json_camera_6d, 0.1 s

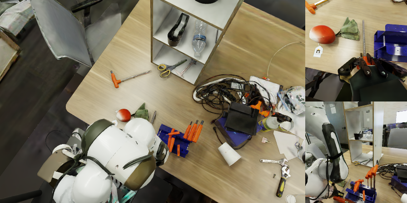R -38 210 1301, 17 -26 95, 94 32 -8, 17. Camera 1345, 1 -26 -97
{"arm": {"position": [-0.038, 0.210, 1.301], "rotation": [0.288, -0.911, -0.294, 0.943, 0.323, -0.078], "gripper": 0.017}}

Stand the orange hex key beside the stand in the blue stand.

{"arm": {"position": [-0.042, 0.205, 1.266], "rotation": [0.287, -0.912, -0.292, 0.943, 0.322, -0.081], "gripper": 0.000}}
